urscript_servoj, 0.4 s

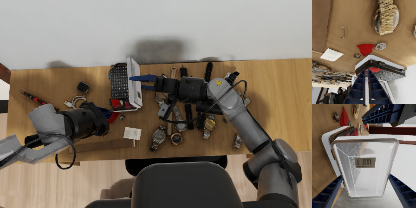R joints -36 -29 35 -67 59 -46 -99, 444 56 82, 24 94 -25, -1 26 97, 93. L joints -40 79 -58 -126 -120 -41 80, 345 157 64, 30 -40 -87, 80 60 0, 5. Camera 132 8 1050, 23 -1 -97, -5 -100 0
servoj([-0.6333, -0.5056, 0.6175, -1.1732, 1.0295, -0.8034, -1.7196]) # right
rq_move(19) # right
servoj([-0.7050, 1.3734, -1.0158, -2.2020, -2.0876, -0.7192, 1.3913]) # left
rq_move(244) # left

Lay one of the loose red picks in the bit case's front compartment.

rq_move(46) # right
servoj([-0.7775, 1.1761, -1.0802, -2.0605, -2.1312, -0.9379, 1.3464]) # left
